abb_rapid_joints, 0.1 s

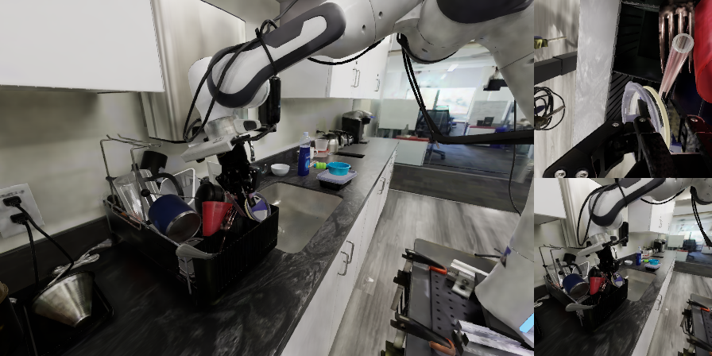R joints -5 34 28 -88 -12 101 104, 582 188 189, -30 -6 -95, 94 16 -31, 24. Camera 247 570 441, 54 -77 -34, -82 -58 0
MoveAbsJ [-5.1,34.2,28.1,-88.2,-12.3,100.9,104.5], vmax, fine, tool0;
g_MoveTo 23.9;

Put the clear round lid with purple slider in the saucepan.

MoveAbsJ [-5.0,33.7,28.5,-83.5,-11.7,95.8,103.3], vmax, fine, tool0;
g_MoveTo 0.0;
